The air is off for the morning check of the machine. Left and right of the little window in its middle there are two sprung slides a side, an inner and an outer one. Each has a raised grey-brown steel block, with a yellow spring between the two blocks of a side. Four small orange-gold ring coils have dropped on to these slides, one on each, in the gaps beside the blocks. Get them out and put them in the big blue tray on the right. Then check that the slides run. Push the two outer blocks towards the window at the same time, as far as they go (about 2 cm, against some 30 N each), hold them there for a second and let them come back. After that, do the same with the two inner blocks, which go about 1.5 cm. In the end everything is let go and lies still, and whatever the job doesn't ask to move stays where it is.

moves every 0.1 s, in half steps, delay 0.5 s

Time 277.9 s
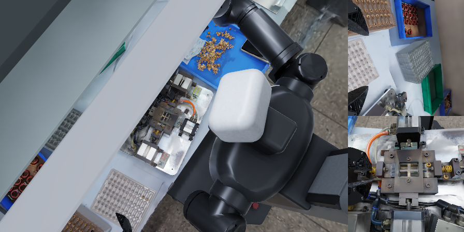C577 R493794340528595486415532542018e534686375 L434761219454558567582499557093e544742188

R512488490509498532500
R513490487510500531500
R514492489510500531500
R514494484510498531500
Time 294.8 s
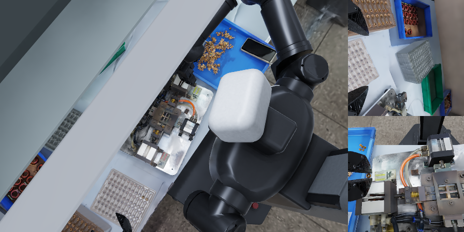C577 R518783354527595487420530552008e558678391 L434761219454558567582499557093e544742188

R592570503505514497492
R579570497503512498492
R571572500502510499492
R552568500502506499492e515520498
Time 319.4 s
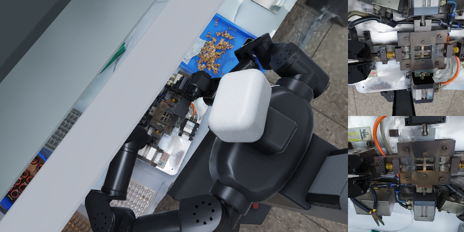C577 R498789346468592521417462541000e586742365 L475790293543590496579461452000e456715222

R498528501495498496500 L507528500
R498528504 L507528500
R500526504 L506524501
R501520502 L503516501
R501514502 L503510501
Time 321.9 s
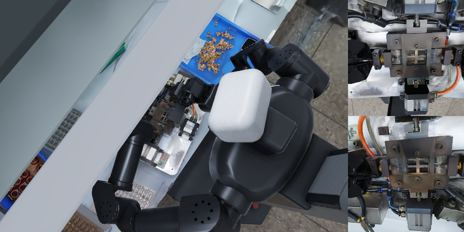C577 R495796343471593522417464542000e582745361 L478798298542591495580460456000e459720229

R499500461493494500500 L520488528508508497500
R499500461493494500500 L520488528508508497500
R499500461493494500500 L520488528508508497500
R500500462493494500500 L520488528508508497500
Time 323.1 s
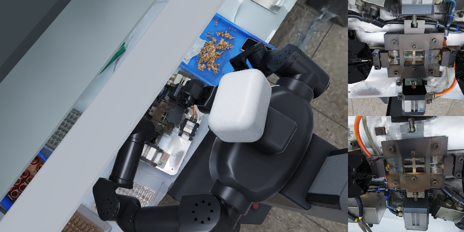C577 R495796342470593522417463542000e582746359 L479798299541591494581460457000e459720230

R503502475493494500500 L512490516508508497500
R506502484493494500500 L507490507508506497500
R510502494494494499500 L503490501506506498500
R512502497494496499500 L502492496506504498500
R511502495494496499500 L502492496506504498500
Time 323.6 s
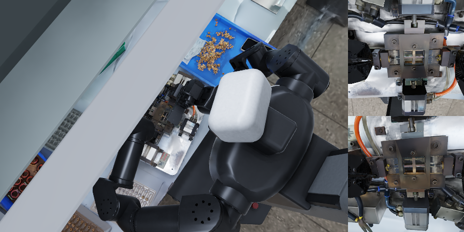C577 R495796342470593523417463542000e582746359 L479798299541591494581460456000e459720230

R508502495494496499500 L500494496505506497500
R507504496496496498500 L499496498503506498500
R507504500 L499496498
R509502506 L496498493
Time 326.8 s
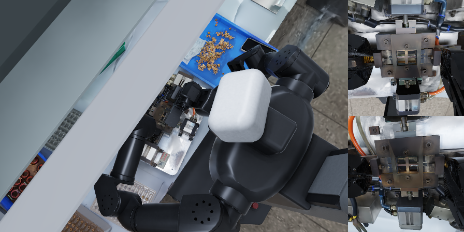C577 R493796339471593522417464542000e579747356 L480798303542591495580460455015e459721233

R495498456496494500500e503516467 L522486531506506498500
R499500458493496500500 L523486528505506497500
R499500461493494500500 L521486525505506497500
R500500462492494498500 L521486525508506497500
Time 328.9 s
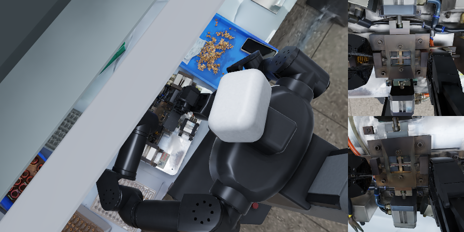C577 R491796336470593522417463542000e579749352 L482798305541591495581461457015e460721237

R507502493494496499500e518504495 L502492499506506498500
R506504494494496499500 L501494502505506497500
R507504496 L500496500
R507504500 L498496497
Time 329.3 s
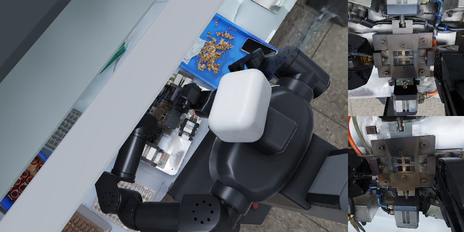C577 R492796338470593522417463542000e581748353 L481798303541591495581461455015e460721235

R504488500 L497486495
R502474499 L497476495
R500446504498500501540 L491450494503500501540
R502426511497500502540 L486432490503498501540
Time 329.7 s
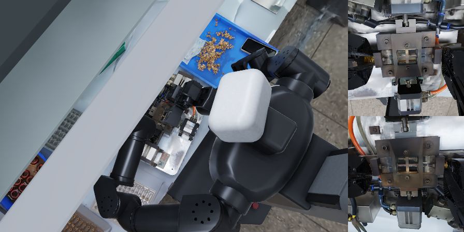C577 R493796339470593520416464541000e583748354 L480798302542591496579461453015e459721232

R505420535495500508540 L478426476505498504540
R525434550487506506540e558548290 L474430462509498506540
R526442564487506506540e520526305 L471434450512498507539
R531452568486508511540e496508353 L470436446514496508528
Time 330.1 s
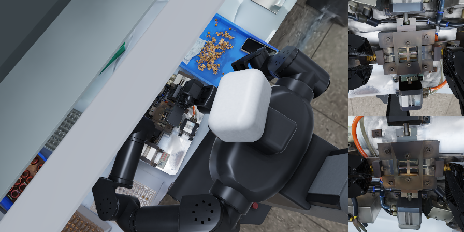C577 R494793339471594518415466541003e585749352 L480794301543590496579461452019e458719230

R528476551490510506530 L481462467509498504515
R513492525497506502518 L492488488503498501505
R503500501500500500508
hold
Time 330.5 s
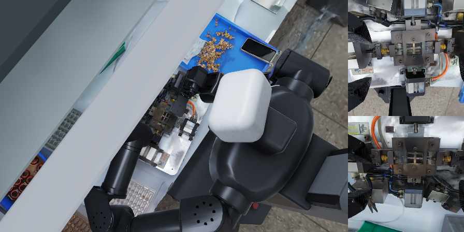C577 R493778344465592515415462537054e592755332 L476781295540592500580465451071e455713222

hold
hold
hold
hold
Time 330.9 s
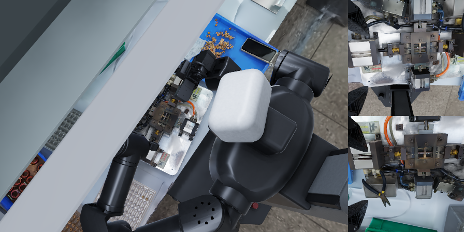C577 R497774352461592511418460542091e591755316 L473775290538592505581470451093e455710213

hold
hold
hold
hold
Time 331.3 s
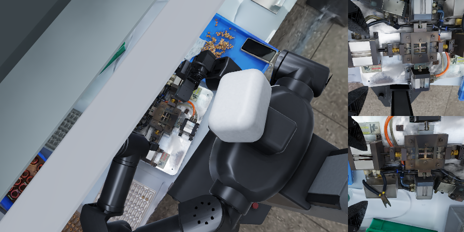C577 R497774352461592511418460542092e592755316 L473775290538592505582469451093e455710213

hold
hold
hold
hold
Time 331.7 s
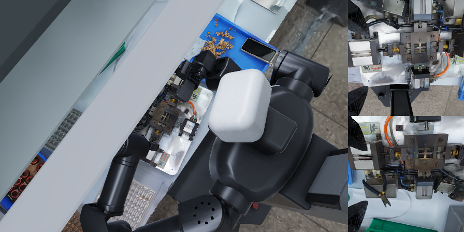C577 R497774352461592511418460542092e592755316 L473775290538592505581469451093e455710213

hold
hold
hold
hold
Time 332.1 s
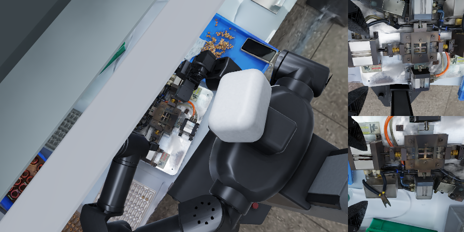C577 R497774352461592511418460542092e592755316 L473775290538592505582469451093e455710213

done
